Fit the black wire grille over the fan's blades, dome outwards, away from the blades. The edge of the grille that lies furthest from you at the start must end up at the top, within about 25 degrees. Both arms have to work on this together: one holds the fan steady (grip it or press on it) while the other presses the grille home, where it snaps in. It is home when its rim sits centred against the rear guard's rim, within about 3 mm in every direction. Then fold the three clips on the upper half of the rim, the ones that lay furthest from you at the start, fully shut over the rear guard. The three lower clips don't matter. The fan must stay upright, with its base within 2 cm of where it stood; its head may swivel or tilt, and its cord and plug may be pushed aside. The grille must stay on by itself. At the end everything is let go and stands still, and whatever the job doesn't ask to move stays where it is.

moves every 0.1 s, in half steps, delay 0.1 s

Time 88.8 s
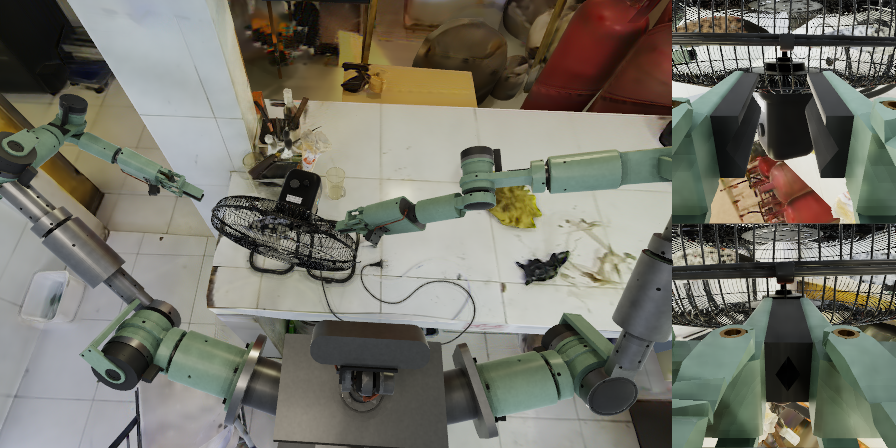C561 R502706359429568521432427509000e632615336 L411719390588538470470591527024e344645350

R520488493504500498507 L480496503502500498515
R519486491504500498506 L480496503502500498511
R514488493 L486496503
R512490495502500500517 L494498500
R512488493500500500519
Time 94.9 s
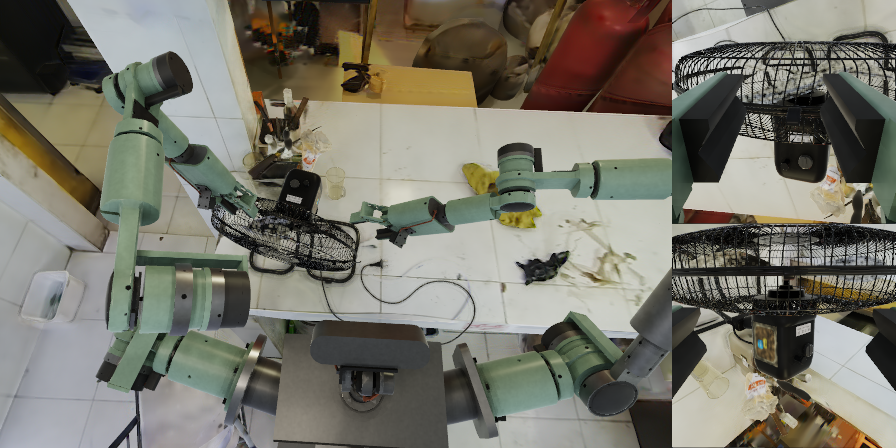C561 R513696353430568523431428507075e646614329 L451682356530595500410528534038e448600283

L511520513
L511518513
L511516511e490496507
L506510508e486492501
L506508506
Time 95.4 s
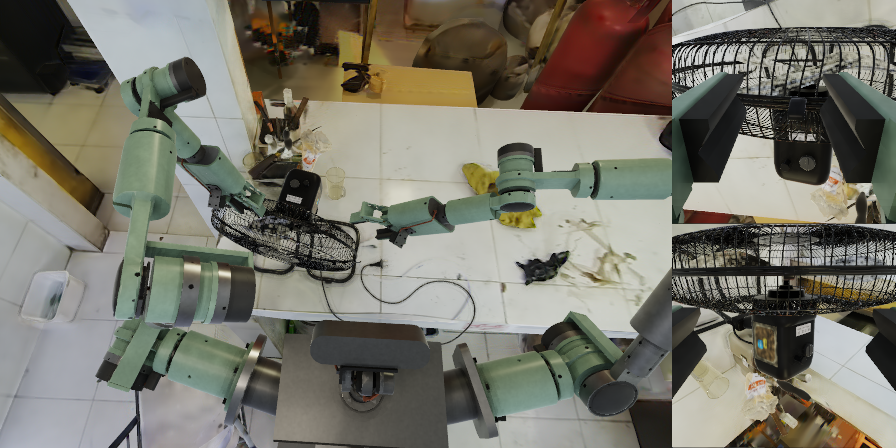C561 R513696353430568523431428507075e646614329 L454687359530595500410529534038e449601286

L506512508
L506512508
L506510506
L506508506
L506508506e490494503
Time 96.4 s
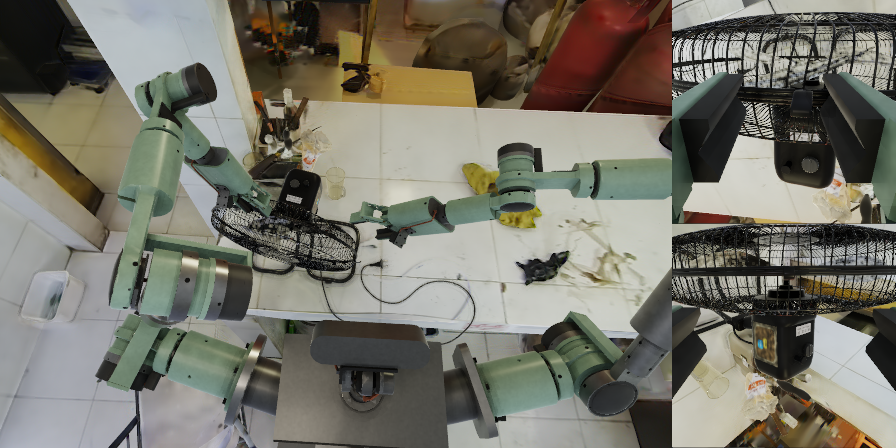C561 R513696353430568523431428507075e646614329 L457691361530595499410529534038e448600287

L506500500
L506500500
L506502500
L504502500e492496497
L502500500e490494497
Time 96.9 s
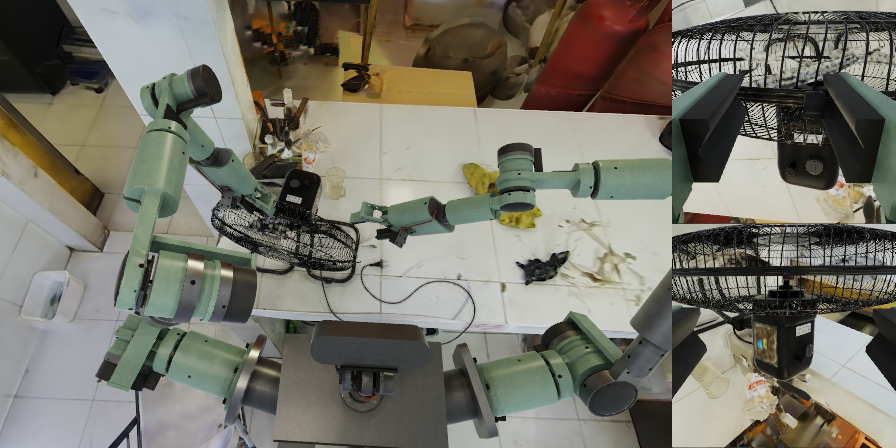C561 R513696353430568523431428507075e646614329 L458691361530595499410529534038e449600287

L504498500
L504498500
L504500498
L506500498
L504498500
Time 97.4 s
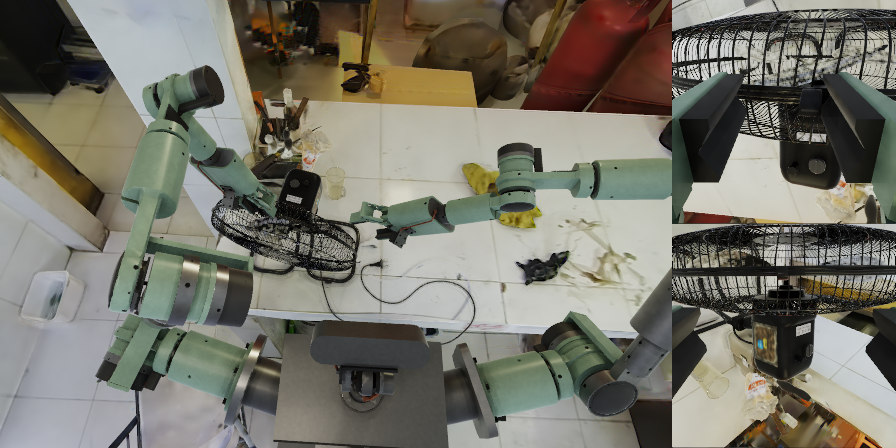C561 R513696353430568523431428507075e646614329 L459691361530595500410528534038e448600287

L504498500
L504500498
L504500498
L504500500
hold
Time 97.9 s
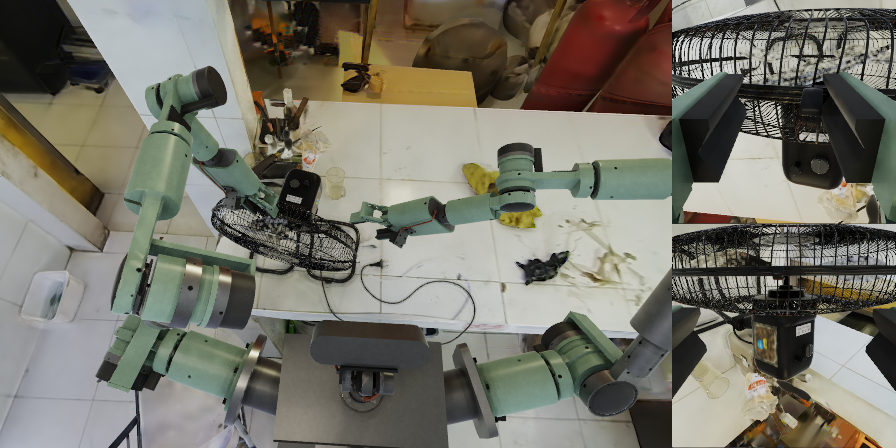C561 R513696353430568523431428507075e646614329 L460691361530595500410528534038e449600286

hold
hold
hold
L510498497
L518498493
L514498495
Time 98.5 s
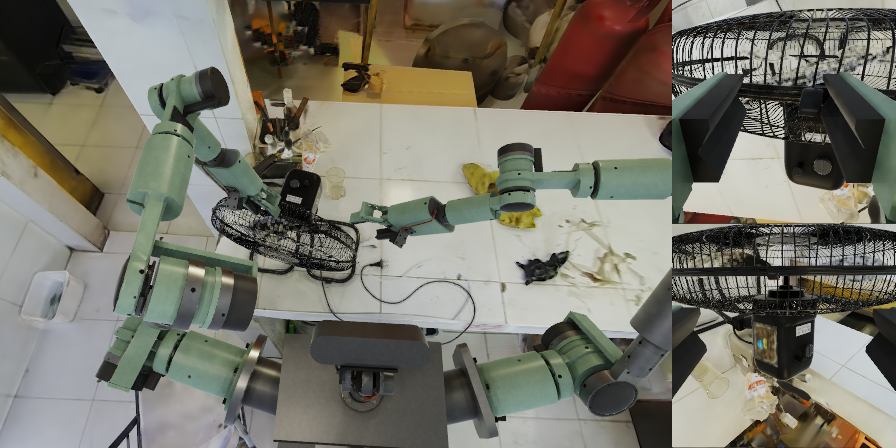C561 R513696353430568523431428507075e646614329 L461691360530595500410528533038e449601286

L499490492
L491484487
L489482485
L489480485
L489480485
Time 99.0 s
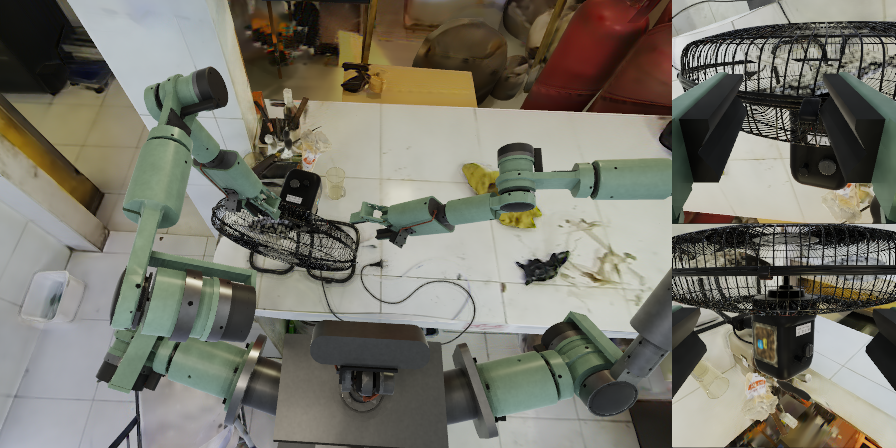C561 R513696353430568523431428507075e646614329 L461688357530595499410528534038e449601282

L487480485
L489482485
L495490492
hold
hold
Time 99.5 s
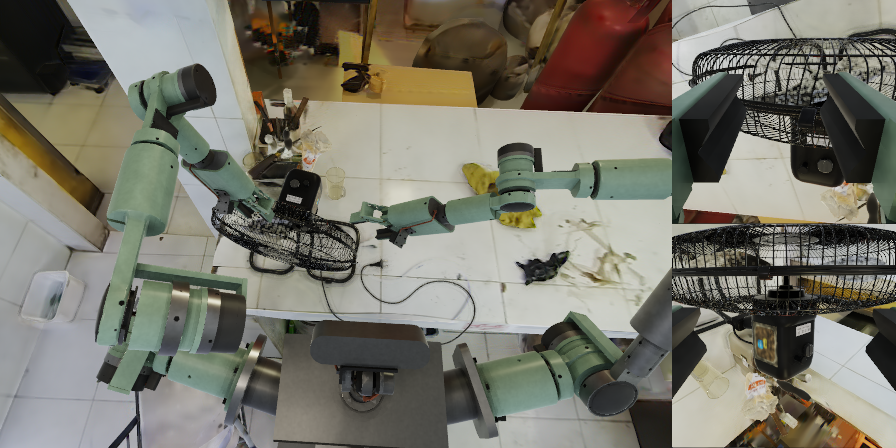C561 R513696353430568523431428507075e646614329 L459684354530595500410528534038e447600279

hold
L500508500500500500489
L500516502500500500489
L500518504502500500478
L500520504502500500487
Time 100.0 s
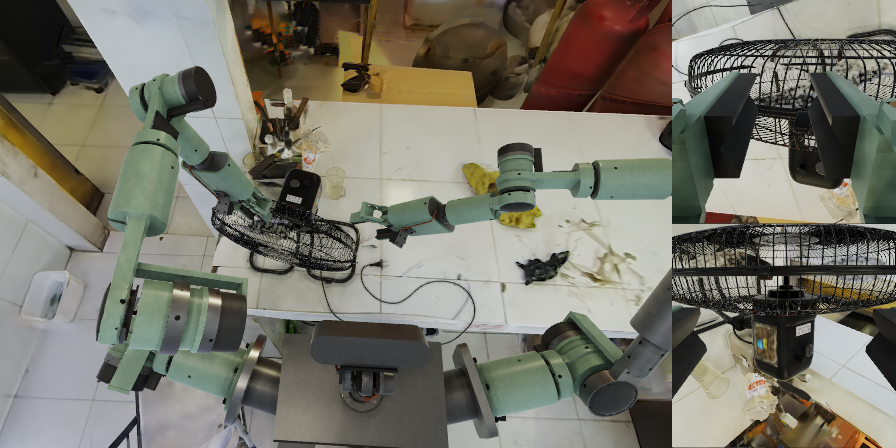C561 R513696353430568523431428507075e646614329 L459686355530595500410528533022e447600279

L500520504500500500479
L500520504500500500488
L503508510
L505500516
L505498516
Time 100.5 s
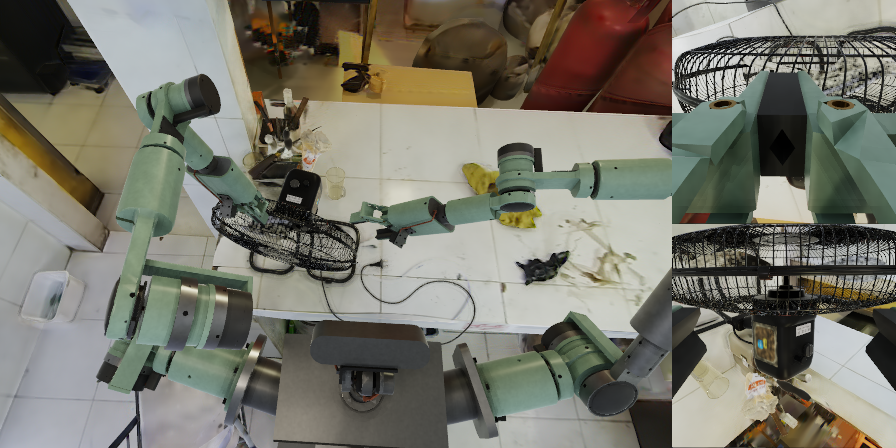C561 R513696353430568523431428507075e646614329 L459689357530595500410528534000e448601281

L505498516
L505498512
L503498512
L503498512
L505498510
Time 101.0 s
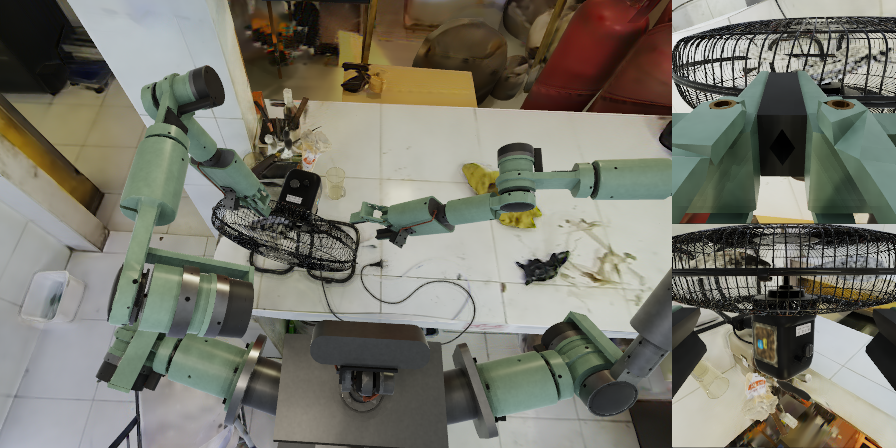C561 R513696353430568523431428507075e646614329 L460689360530595501410528534000e448600284

L505498510
L503500508
L502500506
L502498506
L500498506
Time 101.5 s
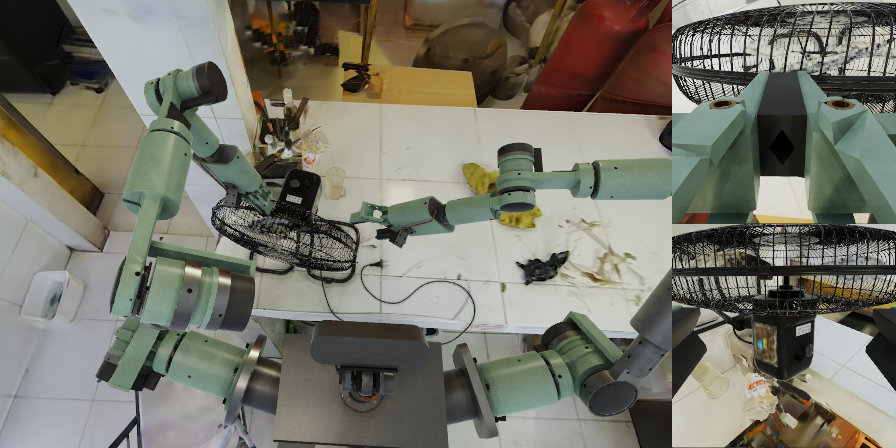C561 R513696353430568523431428507075e646614329 L461688362530595501410528534000e448600286

L500500506
L502500504
L502500504
L500502504
L500502504
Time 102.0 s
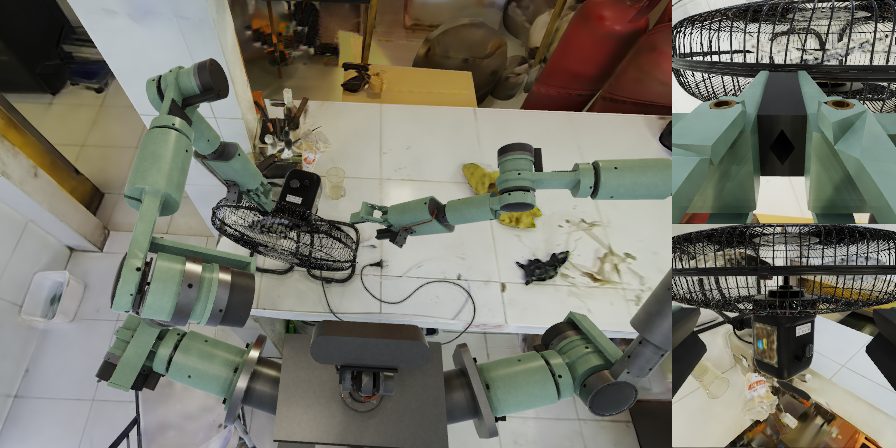C561 R513696353430568523431428507075e646614329 L461688363530595500410528534000e448600287

L502502504
L502502506
L500502506
L502502504
L502502504
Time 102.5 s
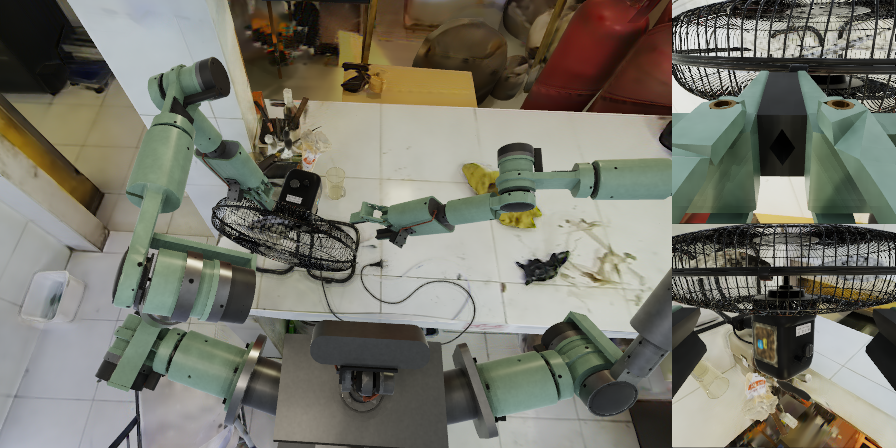C561 R513696353430568523431428507075e646614329 L462689364530595501410528534000e449600288

L500500504
L500500504
hold
hold
hold
